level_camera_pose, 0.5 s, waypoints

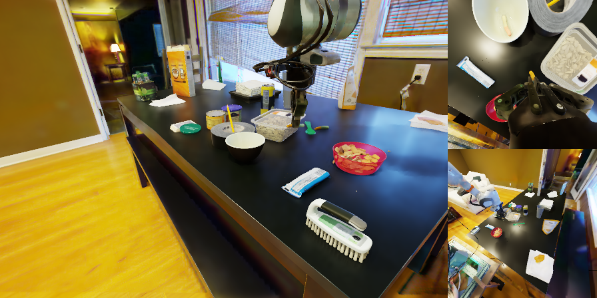R 204 232 623, -1 100 3, 13 -3 99, 10. Camera 322, -3 44 90, 100 6 0
R551558406499600503513497599010

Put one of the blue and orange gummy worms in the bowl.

R554556401500600500516500599000
